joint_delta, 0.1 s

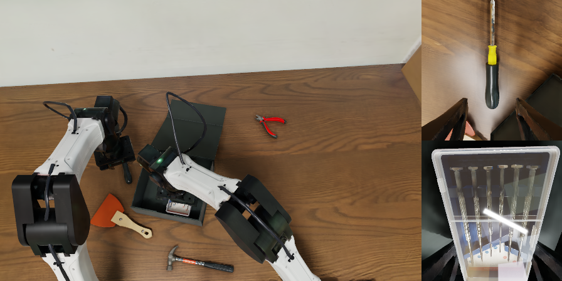R joints 47 129 99 -60 0 61, 294 58 24, -2 -2 -100, -26 -96 2, 69. L joints -4 120 94 -63 0 -19, 399 230 64, 0 0 -100, 28 -96 -1, 47. Camera 42 -17 870, 46 -3 -89, -7 -100 0

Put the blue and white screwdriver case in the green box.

R500500500500500500515 L500500500500500500499
